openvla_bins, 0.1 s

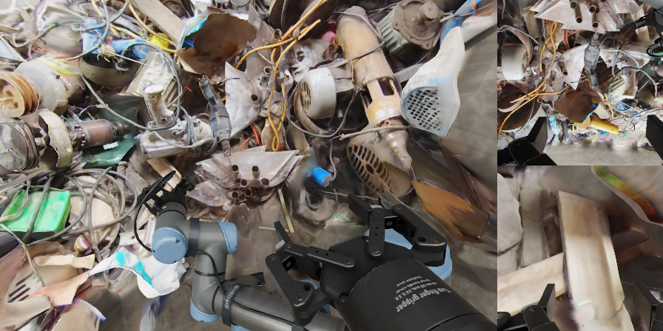R -239 63 825, -22 -38 90, 78 -63 -7, 72. L 77 56 299, -24 -38 89, -94 33 -12, 88. Camera 915, 9 -8 -99

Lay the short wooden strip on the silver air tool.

127 127 130 127 128 127 196 128 128 128 128 128 128 255
